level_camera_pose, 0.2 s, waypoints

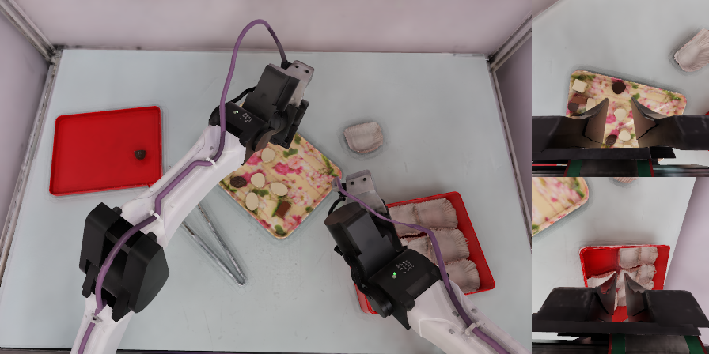R 223 664 124, 31 71 63, 85 -50 14, 14. L 29 680 352, 32 77 56, 87 -1 -49, 43. Camera 750, 0 94 33, 100 0 0
R556666281531571563585450514014 L507670338532577556587499451043

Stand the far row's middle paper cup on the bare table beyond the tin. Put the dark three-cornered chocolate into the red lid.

R557668282531572562586450514013 L507670338532576556587499451043
